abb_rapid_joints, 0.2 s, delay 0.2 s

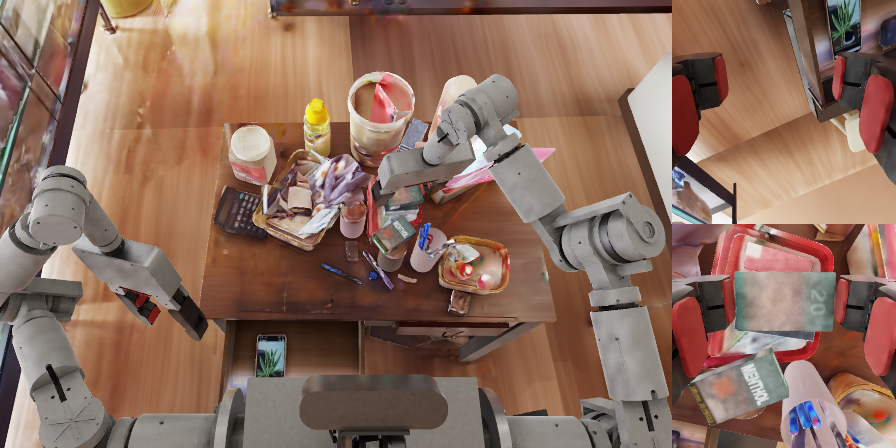R joints 12 98 20 -30 74 97 23, 574 -133 147, 22 4 -97, 23 -97 1, 106. L joints -150 -52 127 -114 -101 127 -56, 249 393 136, -27 -14 -95, -34 -91 23, 106. Camera 14 46 1226, 40 -1 -92, 0 -100 1
T_ROB_R: MoveAbsJ [11.6,97.5,20.0,-29.7,74.2,97.1,22.7], vmax, fine, tool0;
T_ROB_R: g_MoveTo 105.9;
T_ROB_L: MoveAbsJ [-150.4,-52.0,127.3,-114.1,-101.0,126.8,-55.6], vmax, fine, tool0;
T_ROB_L: g_MoveTo 106.0;

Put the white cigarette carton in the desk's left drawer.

T_ROB_R: g_MoveTo 52.9;
T_ROB_L: g_MoveTo 105.8;
